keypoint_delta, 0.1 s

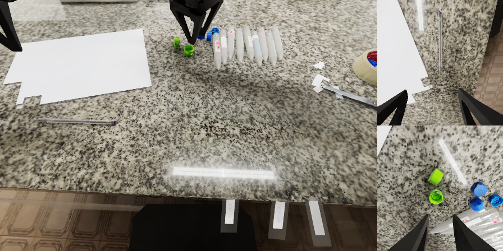R 18 211 346, 3 100 0, 60 -2 80, 34. L -237 139 170, 0 100 1, -4 1 -100, 69. Base. Camera 258, 0 87 50, 100 -1 0

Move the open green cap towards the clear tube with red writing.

R495503501497500496502500503 L500500500500500496500500505 B500500500
